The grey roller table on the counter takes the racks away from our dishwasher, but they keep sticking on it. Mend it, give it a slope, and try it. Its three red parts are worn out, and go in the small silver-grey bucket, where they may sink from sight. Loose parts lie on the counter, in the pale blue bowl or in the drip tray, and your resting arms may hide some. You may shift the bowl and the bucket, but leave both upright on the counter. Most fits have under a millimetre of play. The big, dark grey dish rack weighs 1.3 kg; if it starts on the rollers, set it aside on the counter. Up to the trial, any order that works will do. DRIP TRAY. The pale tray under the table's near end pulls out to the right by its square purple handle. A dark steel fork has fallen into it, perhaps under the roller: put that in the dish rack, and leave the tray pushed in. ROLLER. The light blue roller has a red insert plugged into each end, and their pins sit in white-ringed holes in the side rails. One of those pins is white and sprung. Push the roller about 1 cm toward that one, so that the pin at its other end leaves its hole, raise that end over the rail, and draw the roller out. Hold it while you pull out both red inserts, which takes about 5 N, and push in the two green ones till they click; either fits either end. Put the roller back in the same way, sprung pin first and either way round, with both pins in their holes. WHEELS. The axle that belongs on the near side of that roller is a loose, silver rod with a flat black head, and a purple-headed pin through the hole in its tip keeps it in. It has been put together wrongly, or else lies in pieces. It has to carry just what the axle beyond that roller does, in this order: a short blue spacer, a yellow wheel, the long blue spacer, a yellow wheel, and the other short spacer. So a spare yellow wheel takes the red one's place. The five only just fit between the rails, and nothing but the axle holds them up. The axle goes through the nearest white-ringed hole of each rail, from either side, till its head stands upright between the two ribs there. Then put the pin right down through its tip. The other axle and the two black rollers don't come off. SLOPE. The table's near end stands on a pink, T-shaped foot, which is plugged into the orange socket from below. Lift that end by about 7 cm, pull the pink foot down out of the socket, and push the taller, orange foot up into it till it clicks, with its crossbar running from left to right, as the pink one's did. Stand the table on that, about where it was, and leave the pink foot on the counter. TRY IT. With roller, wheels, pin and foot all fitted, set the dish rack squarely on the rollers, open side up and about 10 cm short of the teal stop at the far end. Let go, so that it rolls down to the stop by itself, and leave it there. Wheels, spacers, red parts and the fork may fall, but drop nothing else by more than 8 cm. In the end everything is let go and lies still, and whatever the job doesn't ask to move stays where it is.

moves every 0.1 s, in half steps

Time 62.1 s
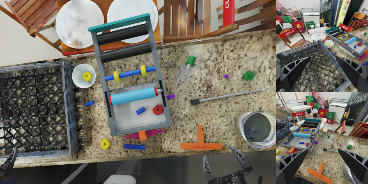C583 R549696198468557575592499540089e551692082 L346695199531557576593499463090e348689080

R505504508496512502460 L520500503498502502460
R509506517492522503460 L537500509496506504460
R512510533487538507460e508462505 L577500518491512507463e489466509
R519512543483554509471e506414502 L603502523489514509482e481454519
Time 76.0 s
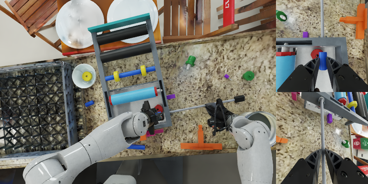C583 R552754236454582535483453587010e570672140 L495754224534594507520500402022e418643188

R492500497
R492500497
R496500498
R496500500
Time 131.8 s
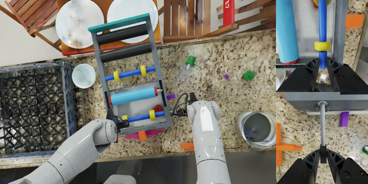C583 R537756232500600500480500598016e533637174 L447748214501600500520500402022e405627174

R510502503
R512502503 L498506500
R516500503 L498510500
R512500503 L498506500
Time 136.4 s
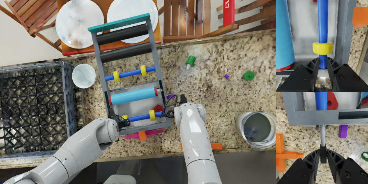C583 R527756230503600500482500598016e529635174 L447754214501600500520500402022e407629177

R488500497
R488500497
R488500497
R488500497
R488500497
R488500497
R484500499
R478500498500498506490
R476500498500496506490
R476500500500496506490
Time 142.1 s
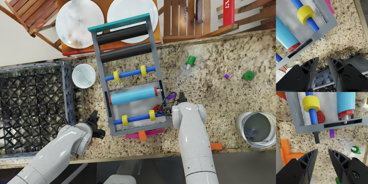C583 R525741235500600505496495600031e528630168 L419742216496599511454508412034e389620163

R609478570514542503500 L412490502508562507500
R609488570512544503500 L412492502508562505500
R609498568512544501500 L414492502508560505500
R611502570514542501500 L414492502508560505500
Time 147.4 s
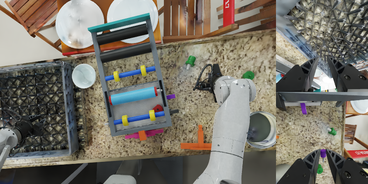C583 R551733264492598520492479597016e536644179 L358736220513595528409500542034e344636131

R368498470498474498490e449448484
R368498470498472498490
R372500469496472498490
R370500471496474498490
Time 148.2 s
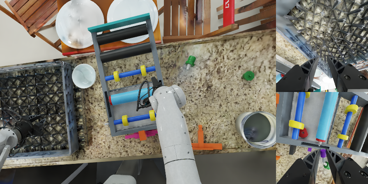C583 R494733252487598512453483587016e514630175 L358736220513595528409500542034e344636131

R370498472500474498490
R368498472500474498490
R370500471498472498490
R372502471498472498490
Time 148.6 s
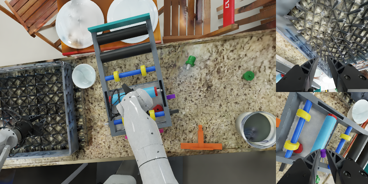C583 R467732246486599509438484577016e503629176 L358736220513595528409500542034e344636131

R370502472498474498490
R370500472498474498490
R370500472498474498490
R370502472498474498490
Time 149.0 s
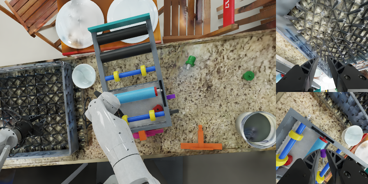C583 R441732240486599505424486564016e489632179 L358736220513595528409500542034e344636131

R368504472500472498490
R368506472500472498490
R374526473498462498490
R379548475496454498490
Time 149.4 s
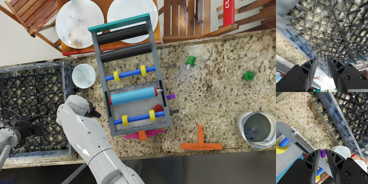C583 R415736235487599500411488543016e475642182 L358736220513595528409500542034e344636131

R417586482496444498490e452592547
R449614488496436498490e468602550
R479626490492438497490
R490624495494442498490
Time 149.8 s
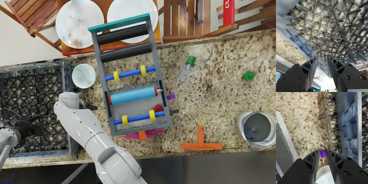C583 R405758233490599491400490499016e467660190 L358736220513595528409500542034e344636131

R502598500498464498490
R500574498498484498490e501564520
R500550502500494498490e509550519
R494538498
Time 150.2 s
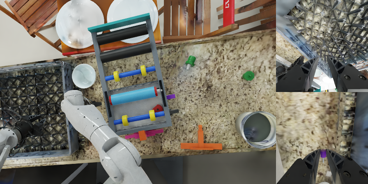C583 R406773233493599489401492487016e466673194 L358736220513595528409500542034e344636131

R498518500
R500506500
R502502502
hold
R502500502500500500519
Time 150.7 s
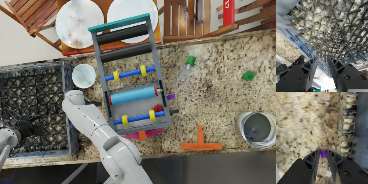C583 R405774232493599489401491487017e466674194 L358736220513595528409500542034e344636131

R502500502500500500519
R502480502500500500515
R502460504
R502416506500512500500e524456502 Le512486505
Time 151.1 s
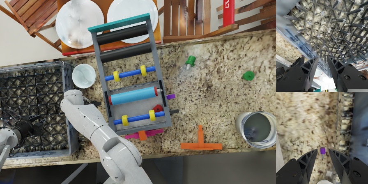C583 R406770233493599489401491487034e466672194 L358736220513595528409500542034e344636131

R502386504500522500500e530442500 Le514486505
R502366504500534502500 L508500501506492500500
R506366502498544500500 L522500506514484497500
R548392507498546498500 L563498519522476496500
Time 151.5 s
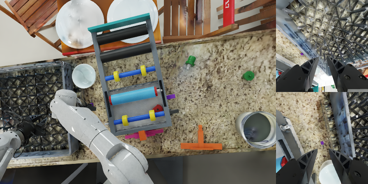C583 R409743233491599490402493516034e475657192 L362736221510593536406498534034e346635130

R587416510500544498500 L596498529529468494500
R619452513498538498500 L622498529527472494500
R629476515498530500500 L626502527520476495500
R635494514498528498500 L627520525520478495500
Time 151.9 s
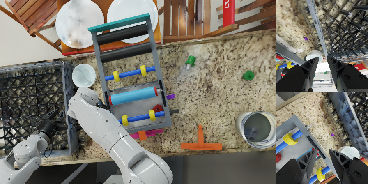C583 R432735236490599492409494542034e493644190 L384734230503582557401496511034e346636139

R635496514498528498500 L625540523518478495500
R634498512498526498500 L602584509514480495500
R633498514500526500500e574472471 L578618502512480497500
R633498514500528500500e568476469 L549632486504484500500
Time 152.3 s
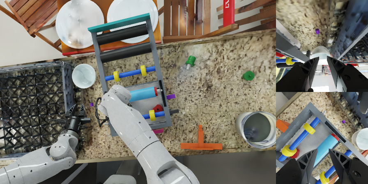C583 R459735239489599493419495558034e510639186 L402747236495572569400500493034e355641169

R635498514498528498500 L533626484502490500500e588566641
R633498514498528498500 L517592487e564554591
R633498514498526498500 L511564487498498502500
R633502514498528500500 L504528496
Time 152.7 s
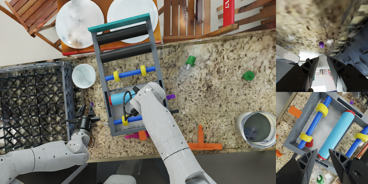C583 R486735242489599494432497573034e523638180 L405763234492571570401500488034e366650187

R631504514498530500500 L504514494
R625526513498540498500e541508485 L502504498
R615548514500550498500e530516496
R572576505498552498500 Le490512501
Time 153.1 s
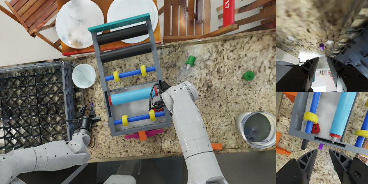C583 R510742245489599497457498590034e532641178 L405763234492571570401500488034e366651188

R528596500496552498500 Le488514501
R504578494496536498500 L500504498
R500550494496520498500
R498520500498508500500
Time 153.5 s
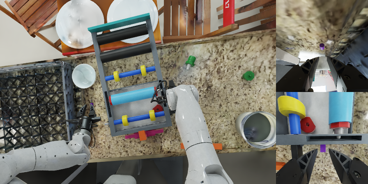C583 R512755245490599498480500598034e532646183 L406763234492571570401500488034e365652188

R500506500
hold
hold
hold
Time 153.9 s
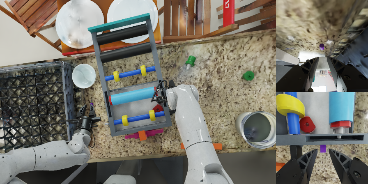C583 R512756245490599497480500598034e532646183 L405764234492571570401500488034e365653188

hold
R496510500 L502512500
R494522500 L502526500
R494538500 L502538500500498500500
R494546500 L500546500
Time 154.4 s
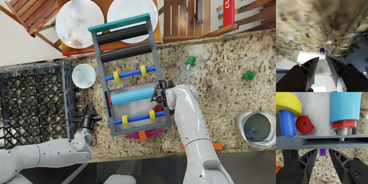C583 R511761245489599498480500598034e532648185 L406769234491571570401500488034e367657191

R494538498 L500540500500496500500
R496528500 L500532498e499538514
R498514502 L502516500e492524505
R498504500 L500506498
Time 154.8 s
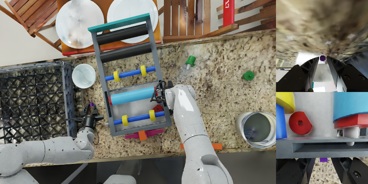C583 R511766245489599497480501598034e531651187 L406774234490571570401500486034e367662194

hold
hold
hold
R498498502502500500466 L500500500500500500467
R500498500502500500466 L500500500500500500467
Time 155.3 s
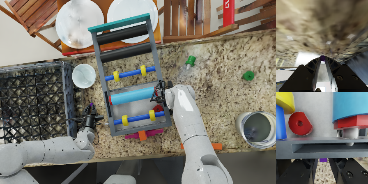C583 R511766245490599498480500598020e531651187 L406774234490571570401500486017e367663194

R500500500500500500481 L500500500500500500481
R500500500500500500481 L500498500500500500486
R508500503500500500481 L500500500500500500486e482512495
R514500503 L500500500500500500486e480516495
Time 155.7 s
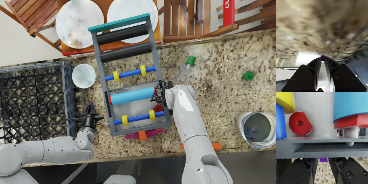C583 R511766245490599498480500598020e531651187 L406774235490571570401500486015e366663193

R518500505 L500504498
R518500505
R512500503
R506500502
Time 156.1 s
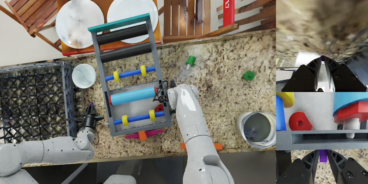C583 R514766245490599498480500598020e532651187 L406774234490571570401500486015e365664193

hold
hold
hold
hold
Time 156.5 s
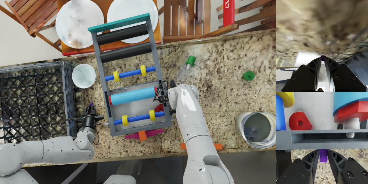C583 R514766245490599498480500598020e532652187 L406774234490571570401500486015e364664193

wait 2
R520500503 L498478500
R536500507 L498458500
R555500512 L510440495491486485490
R567500513 L519434485482474471490
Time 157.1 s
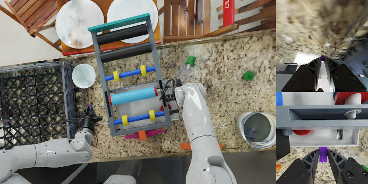C583 R522766247490599498480500598020e535653186 L407767232490576564402504480015e359660187

R575500515 L531442486479464458490
R573500515 L531458482473460454490
R573500513 L534464480471460452490
R573500513 L532466480471458454490
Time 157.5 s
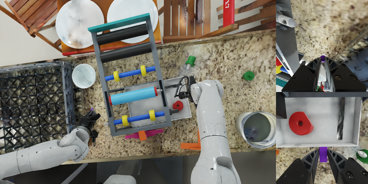C583 R537766250490599498479500598020e539657186 L413759227501589545418526450015e345663177

R575500513 L532470478471460454490
R575500513 L532470478471460454490
R575500513 L528470478469460456490e471518464
R575502513 L528470480469460456490e474516466
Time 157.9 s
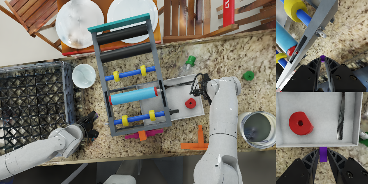C583 R552766253489599498479500598020e541664187 L420753221521594526447533422015e338669169

R573502513 L527468482471458456490
R571502513 L530470480471458456490
R555500510 L526472478469458458490
R542500505 L526472478469458458490
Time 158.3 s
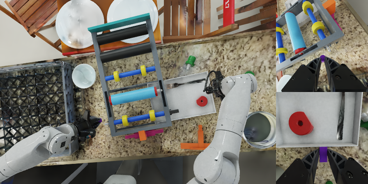C583 R565766256490599498480500598020e542672189 L427746216546588515483525405015e333674161

R522500502 L526474480469458458490
R508502499 L524476478467458458490
L520480477471464462490
L518484479476468468490e487508459
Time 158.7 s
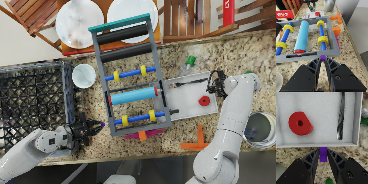C583 R567766256490599498480500598020e542674189 L433741212566574513515504401015e329679153

L511504489487482483490e495498482
L500522498496496496490
L500518500
L500510498
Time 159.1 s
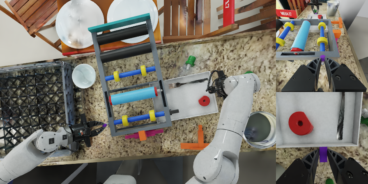C583 R567766256490599498480500598020e542674189 L433743211569571514520500402015e328679151

hold
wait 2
R500500500500500500540 L500506500
R500500500500500500540 L500512500
R500484500500500500535 L500516500
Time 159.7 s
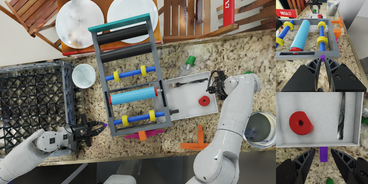C583 R567766255490599498480500598052e543673188 L434745211569571514520500402015e329680152

R498468502500500500516 L500514500
R485448489502486498500 L500508500
R468436472504472496500
R447454454504456494500
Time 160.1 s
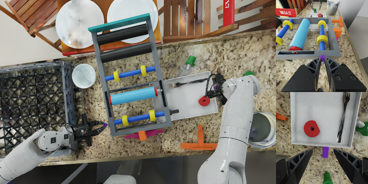C583 R563756252493600498466499594062e544661183 L434746211569571514520500402015e329680152

R438482439505446492500
R440498440502452494500 Le502488502
R448498448502460494500e495446464 Le502488502
R464498465502472496500e492464477
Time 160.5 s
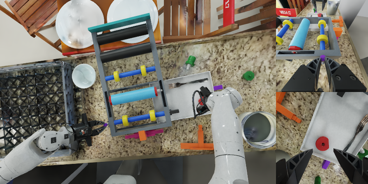C583 R553755241499600500438499578062e545648174 L434746211569571514520500402015e329678153

R478498478500482498500
R491500491500492498500
R494500498
hold
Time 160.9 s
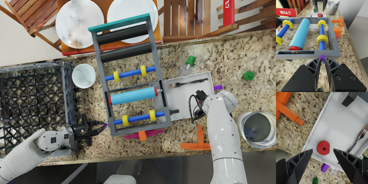C583 R551755239500600499434500575062e544646173 L433746211569571514520499402015e329678152

R500498504
R500498504
hold
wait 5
R502512500 L500508500
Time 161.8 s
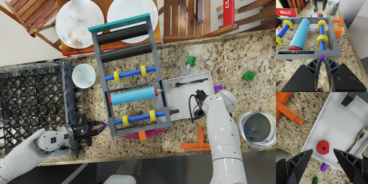C583 R551755239500600500433500575062e544646173 L434746211569571514520500402015e329678153

R502526500 L500516500
R500540498 L498522498
R498546500 L498522498
R498538498 L498514500
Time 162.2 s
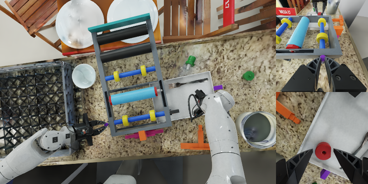C583 R551762239500600500433500575062e544649176 L434749211569571514520500402015e329679153

R500528498 L498506500
R500514500
R500504500
hold
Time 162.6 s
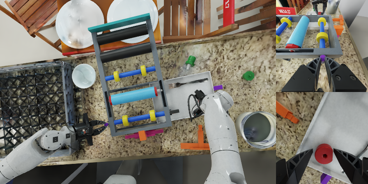C583 R551765239500600500433500575062e544651177 L433750211569571514520500402015e329679153

hold
hold
R498500500500500502460
R498500500500500502460
R500500500500500500460
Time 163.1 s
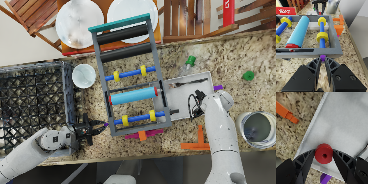C583 R551765239500600500434500575046e545651177 L433750211569571514520500402015e329679154

R500500500500500500460
R500500500500500500460
R500500500500500500460
R498482500 L500500500500500500514
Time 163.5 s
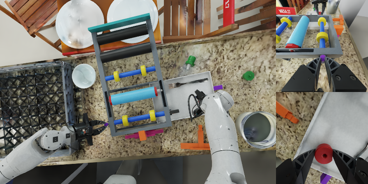C583 R551764239500600500434500575046e545650176 L433750211569571514520500402016e329679153

R498464500 L500500500500500500514
R513430509500504500490 L494484500500500500511
R529408516500508500490 L486466497
R558400526504514498490 L445456506500500506500
